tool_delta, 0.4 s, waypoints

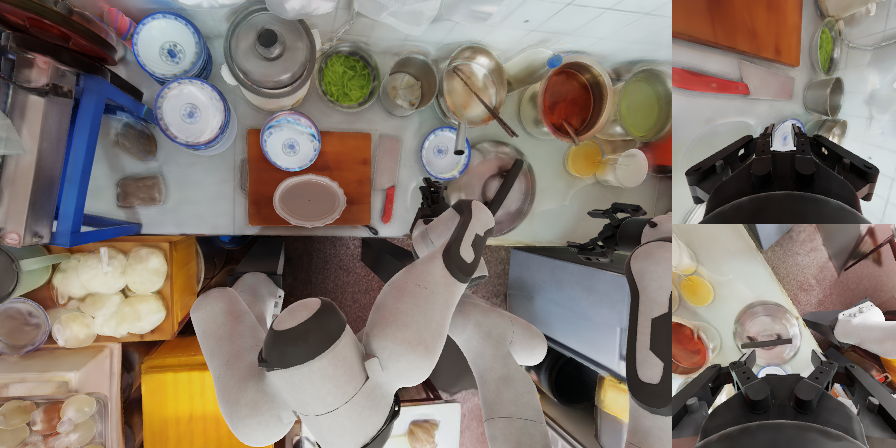R 691 619 -81, 0 100 -1, -59 -1 -80, 85. L 390 833 28, -1 74 67, -1 -67 74, 27. Camera 969, 14 99 -9, 99 -14 0

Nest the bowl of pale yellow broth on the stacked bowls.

R500500500500500500500 L416462533502484519500
